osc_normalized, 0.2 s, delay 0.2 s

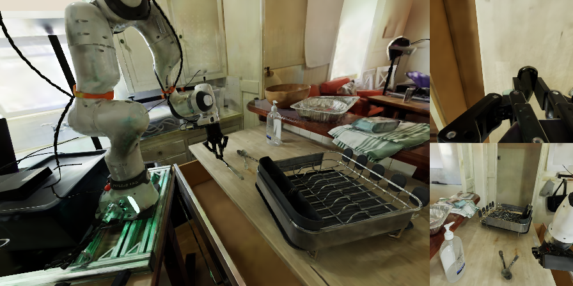R 340 215 75, 9 -25 -96, 95 32 1, 23. Camera 286 -556 514, 5 90 -43, 99 -10 -11

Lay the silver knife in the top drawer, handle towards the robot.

[-0.001, -0.003, 0.002, 0.000, 0.000, 0.000, 1.00]
